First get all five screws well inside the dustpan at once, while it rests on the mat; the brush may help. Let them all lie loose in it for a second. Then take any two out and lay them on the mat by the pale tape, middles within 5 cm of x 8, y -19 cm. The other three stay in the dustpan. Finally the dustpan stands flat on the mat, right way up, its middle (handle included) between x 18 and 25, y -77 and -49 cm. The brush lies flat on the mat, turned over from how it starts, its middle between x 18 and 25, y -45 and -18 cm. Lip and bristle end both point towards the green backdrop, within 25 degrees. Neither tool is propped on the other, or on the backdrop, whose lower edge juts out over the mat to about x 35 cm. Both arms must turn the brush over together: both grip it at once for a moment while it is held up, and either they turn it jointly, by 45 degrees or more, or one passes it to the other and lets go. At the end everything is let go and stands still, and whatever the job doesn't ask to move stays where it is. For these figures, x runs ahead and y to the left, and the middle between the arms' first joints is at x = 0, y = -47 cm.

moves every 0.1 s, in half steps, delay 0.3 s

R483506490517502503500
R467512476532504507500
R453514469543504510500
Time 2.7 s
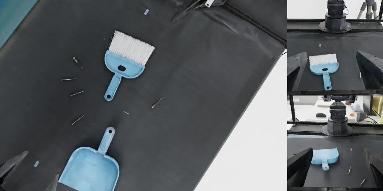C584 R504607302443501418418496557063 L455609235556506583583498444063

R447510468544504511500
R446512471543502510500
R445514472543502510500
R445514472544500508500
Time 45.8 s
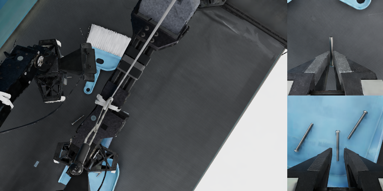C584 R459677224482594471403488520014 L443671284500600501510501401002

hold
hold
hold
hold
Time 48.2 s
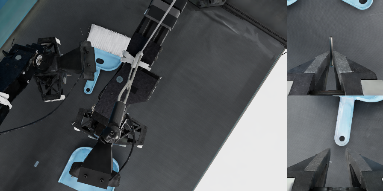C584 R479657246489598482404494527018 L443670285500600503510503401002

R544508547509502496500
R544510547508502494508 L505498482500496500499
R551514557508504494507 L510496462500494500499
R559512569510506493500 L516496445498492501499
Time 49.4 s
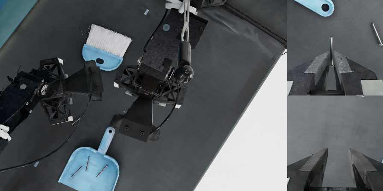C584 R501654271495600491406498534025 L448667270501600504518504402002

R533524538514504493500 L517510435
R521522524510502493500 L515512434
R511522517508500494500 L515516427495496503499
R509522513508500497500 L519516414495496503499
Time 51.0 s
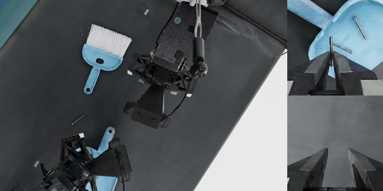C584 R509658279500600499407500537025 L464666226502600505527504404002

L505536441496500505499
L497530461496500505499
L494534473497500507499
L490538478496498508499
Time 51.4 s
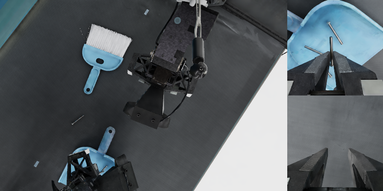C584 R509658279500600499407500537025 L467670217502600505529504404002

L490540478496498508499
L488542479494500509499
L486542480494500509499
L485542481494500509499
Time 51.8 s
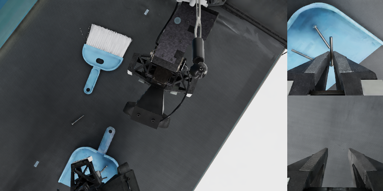C584 R509658279500600499407500537025 L468671213504600506531504405002

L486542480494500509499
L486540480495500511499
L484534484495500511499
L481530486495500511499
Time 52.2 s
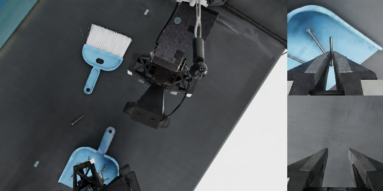C584 R509658279500600499407500537025 L469674212504600505531504405002

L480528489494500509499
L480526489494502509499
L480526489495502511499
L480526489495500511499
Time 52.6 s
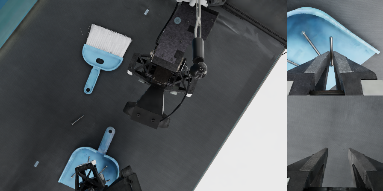C584 R509658279500600499407500537025 L470676211504600506532504405002

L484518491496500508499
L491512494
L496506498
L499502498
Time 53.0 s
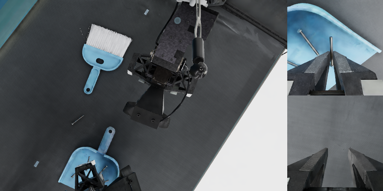C584 R509658279500600499407500537025 L468678210501600504531503405002

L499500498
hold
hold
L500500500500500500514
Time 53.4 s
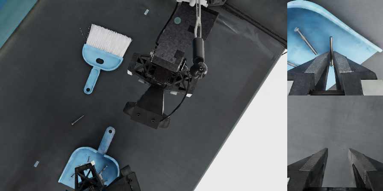C584 R509658279500600499407500537025 L467679209499600503531503405002

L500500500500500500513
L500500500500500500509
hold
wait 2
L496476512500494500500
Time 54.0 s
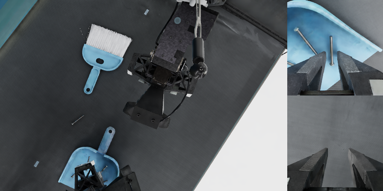C584 R509658279500600499407500537025 L467679209499600503531503405013

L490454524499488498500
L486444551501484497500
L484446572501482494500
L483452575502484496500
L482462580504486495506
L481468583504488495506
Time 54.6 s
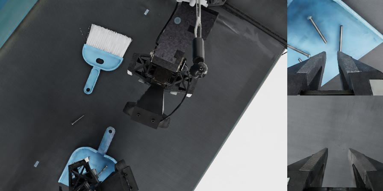C584 R509658279500600499407500537025 L464674213497600501537502407013

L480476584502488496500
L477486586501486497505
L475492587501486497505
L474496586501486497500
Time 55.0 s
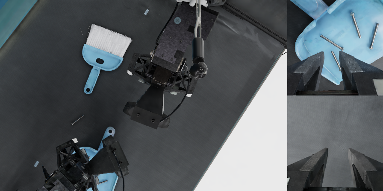C584 R509658278500600499407500537025 L460669225498600501544502410018

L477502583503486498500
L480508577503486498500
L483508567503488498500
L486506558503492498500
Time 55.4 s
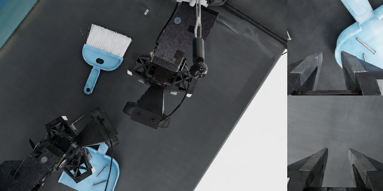C584 R509658278500600499407500537025 L455669238498600499551500414023

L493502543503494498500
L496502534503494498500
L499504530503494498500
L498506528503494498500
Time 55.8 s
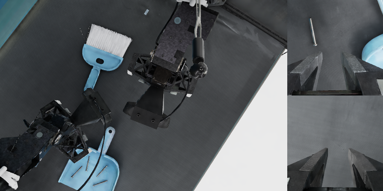C584 R509658278500600499407500537025 L452672247498600499556500417023

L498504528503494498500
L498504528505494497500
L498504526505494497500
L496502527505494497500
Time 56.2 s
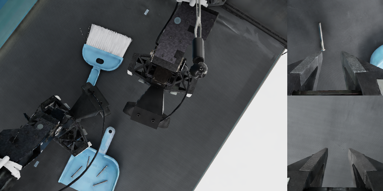C584 R509658278500600499407500537025 L451674250498600498558500418023

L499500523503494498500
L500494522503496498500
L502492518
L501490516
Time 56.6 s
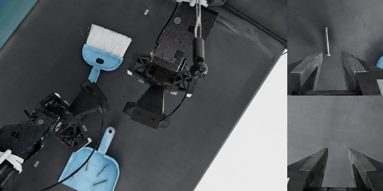C584 R509658278500600499407500537025 L450677252498600498559500420023

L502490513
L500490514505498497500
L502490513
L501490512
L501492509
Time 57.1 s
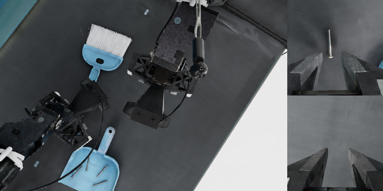C584 R509658278500600499407500537025 L450677253498600498560499420023

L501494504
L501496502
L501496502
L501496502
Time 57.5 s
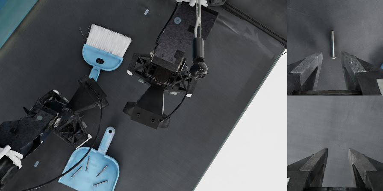C584 R509658278500600499407500537025 L450676254499600499561500421023

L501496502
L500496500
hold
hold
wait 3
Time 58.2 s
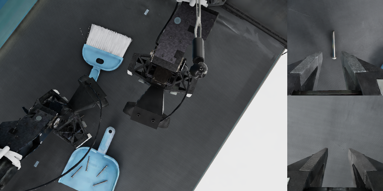C584 R509658278500600499407500537025 L450676254500600500561500421023

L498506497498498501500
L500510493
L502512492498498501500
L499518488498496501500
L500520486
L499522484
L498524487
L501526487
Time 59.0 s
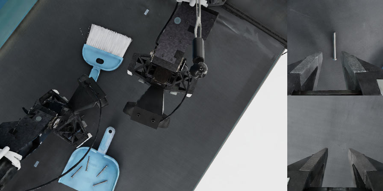C584 R509658278500600499407500537025 L450676254500600501562501422023

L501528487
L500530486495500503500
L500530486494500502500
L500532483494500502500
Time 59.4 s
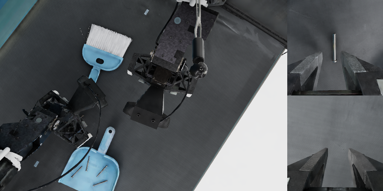C584 R509658278500600499407500537025 L450678255501600502562501422023

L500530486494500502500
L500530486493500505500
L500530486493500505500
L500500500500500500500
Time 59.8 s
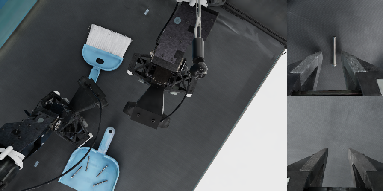C584 R509658278500600499407500537025 L450680255501600503563501422023

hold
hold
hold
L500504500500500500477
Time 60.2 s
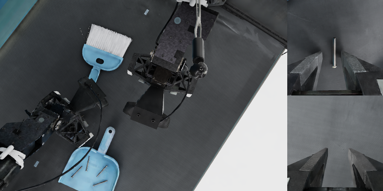C584 R509658278500600499407500537025 L450680255501600503563501423023

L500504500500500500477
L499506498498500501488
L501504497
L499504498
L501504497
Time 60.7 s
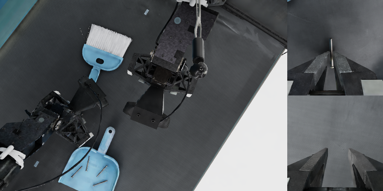C584 R509658278500600499407500537025 L450680255501600503563501423002

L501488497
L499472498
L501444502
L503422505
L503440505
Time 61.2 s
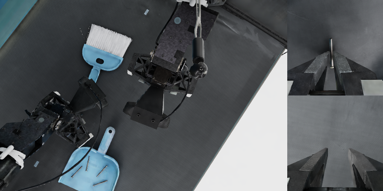C584 R509658278500600499407500537025 L450680254501600501563501423002

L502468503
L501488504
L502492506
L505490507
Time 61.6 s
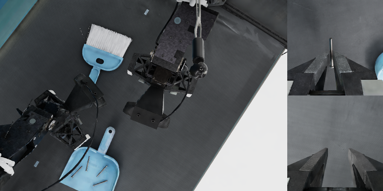C584 R509658278500600499407500537025 L450671254500600501563500423002

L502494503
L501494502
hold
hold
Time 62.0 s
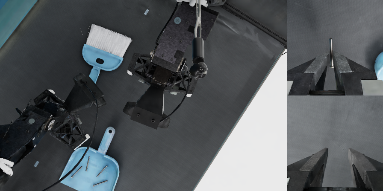C584 R509658278500600499407500537025 L450670254501600502563501423002

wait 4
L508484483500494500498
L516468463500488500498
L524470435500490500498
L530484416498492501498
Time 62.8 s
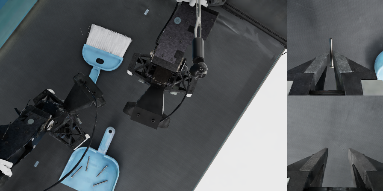C584 R509658278500600499407500537025 L450669254501600502564501423002

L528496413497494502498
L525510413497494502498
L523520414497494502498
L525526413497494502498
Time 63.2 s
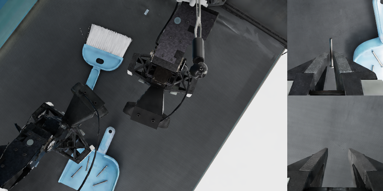C584 R509658278500600499407500537025 L455663246502600504571502429002

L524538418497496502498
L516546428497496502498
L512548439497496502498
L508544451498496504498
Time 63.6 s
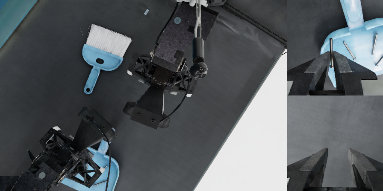C584 R509658278500600499407500537025 L460665232502600504575501433002

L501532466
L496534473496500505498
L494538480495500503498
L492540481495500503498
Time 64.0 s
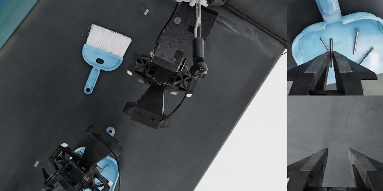C584 R509658278500600499407500537025 L463670224502600505577501436002

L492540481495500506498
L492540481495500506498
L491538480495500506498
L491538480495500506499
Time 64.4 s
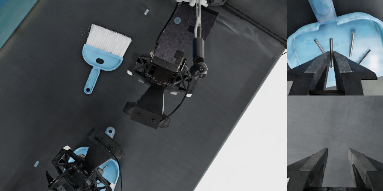C584 R509658278500600499407500537025 L464672223503600506578501437002

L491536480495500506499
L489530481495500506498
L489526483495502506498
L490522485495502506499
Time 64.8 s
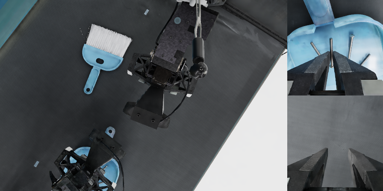C584 R509658278500600499407500537025 L464675222503600506579501438002

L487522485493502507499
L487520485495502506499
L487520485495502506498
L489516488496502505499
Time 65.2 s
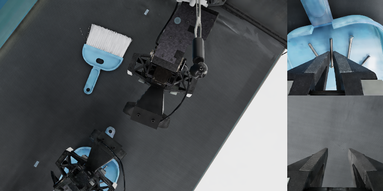C584 R509658278500600499407500537025 L465676222503600505579501439002

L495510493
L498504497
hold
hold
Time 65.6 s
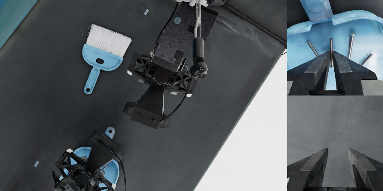C584 R509658278500600499407500537025 L463679220501600503579501438002

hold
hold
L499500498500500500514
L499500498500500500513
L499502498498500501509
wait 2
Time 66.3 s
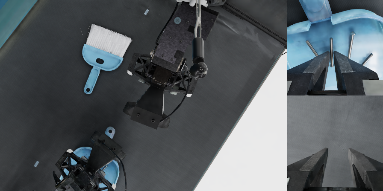C584 R509658278500600499407500537025 L463679220500600503578502438008

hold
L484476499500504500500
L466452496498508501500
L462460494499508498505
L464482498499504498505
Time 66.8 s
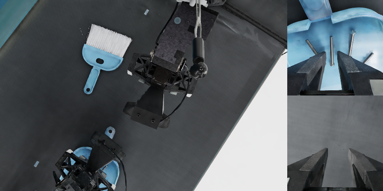C584 R509658278500600499407500537025 L463679219500600502578502437013

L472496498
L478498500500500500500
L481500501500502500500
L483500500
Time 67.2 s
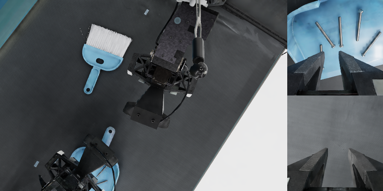C584 R509658278500600499407500537025 L457675218499600501574501433017

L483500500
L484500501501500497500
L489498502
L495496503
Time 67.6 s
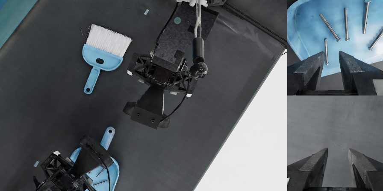C584 R509658278500600499407500537025 L454675217498600500572501431018

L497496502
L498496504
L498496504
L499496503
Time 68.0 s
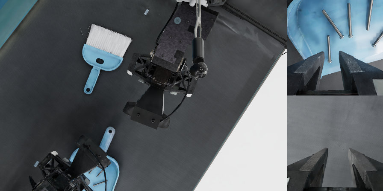C584 R509658278500600499407500537025 L453676217498600499572501430018

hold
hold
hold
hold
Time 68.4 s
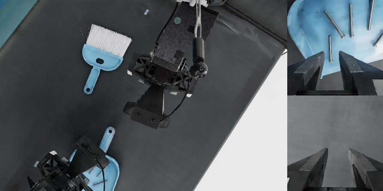C584 R509658278500600499407500537025 L452675218499600500572501431018

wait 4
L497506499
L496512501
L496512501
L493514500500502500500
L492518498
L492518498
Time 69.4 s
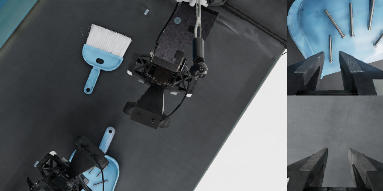C584 R509658278500600499407500537025 L452676218500600501573501431018

L496520498
L496522498
L496522498
L497520499
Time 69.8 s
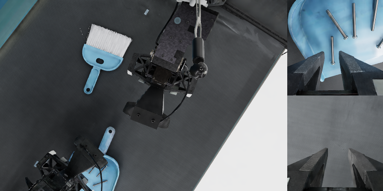C584 R509658278500600499407500537025 L452677218501600501572501431018

L499518498
L498520497
L500500500500500500500
hold
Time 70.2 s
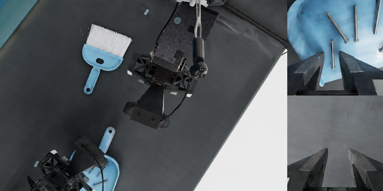C584 R509658278500600499407500537025 L452679218501600501572501431018

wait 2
L499502498500500500482
L500502500500500500482
L499502498500500500492
hold
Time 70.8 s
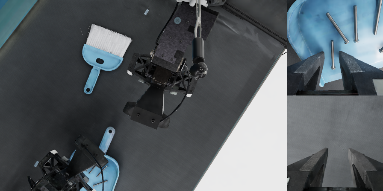C584 R509658278500600499407500537025 L452679218501600501572500431013

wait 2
L499486498
L500470500
L501444502
L503426505
